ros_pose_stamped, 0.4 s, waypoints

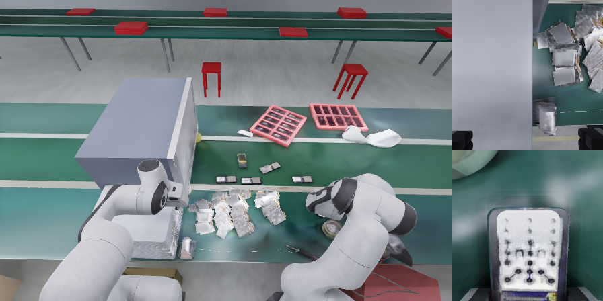R 486 -541 13, 14 -6 -99, 34 94 -1, 49. L 322 273 302, -3 -1 -100, -1 -100 1, 78. Camera -96 17 1131, 67 0 -74, 1 -100 1
right_pose: {position: {x: 0.4864, y: -0.5410, z: 0.0133}, orientation: {x: 0.173, y: 0.982, z: -0.017, w: 0.073}}
right_gripper: {position: 0.0490}
left_pose: {position: {x: 0.3221, y: 0.2728, z: 0.3015}, orientation: {x: 1.000, y: -0.003, z: -0.016, w: 0.005}}
left_gripper: {position: 0.0780}

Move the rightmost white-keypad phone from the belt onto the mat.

right_pose: {position: {x: 0.4758, y: -0.5352, z: 0.0152}, orientation: {x: 0.175, y: 0.982, z: -0.015, w: 0.067}}
right_gripper: {position: 0.0468}
